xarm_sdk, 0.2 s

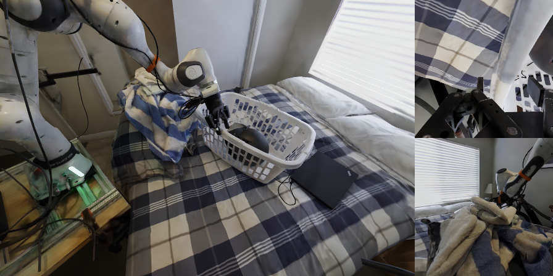R 547 -436 271, -5 -52 -85, 100 2 -7, 61. Camera 94 -728 732, 55 47 -69, 66 -75 1
arm.set_servo_cartesian([547.1, -436.2, 270.6, -175.2, 31.5, 93.4])
arm.set_gripper_position(586)

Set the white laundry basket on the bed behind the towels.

arm.set_servo_cartesian([546.1, -437.1, 243.6, -175.3, 31.4, 93.4])
arm.set_gripper_position(209)
